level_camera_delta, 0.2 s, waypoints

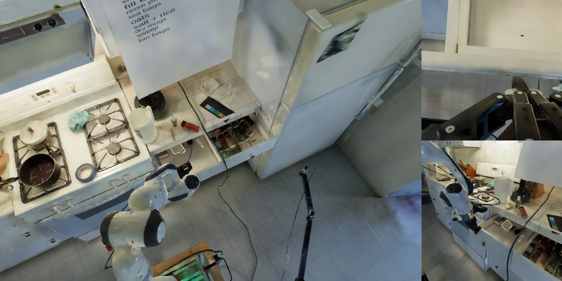R -150 1516 495, -18 95 27, 86 1 52, 0. Camera 1436, 0 89 46, 100 0 0

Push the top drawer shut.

R497504519503500500500
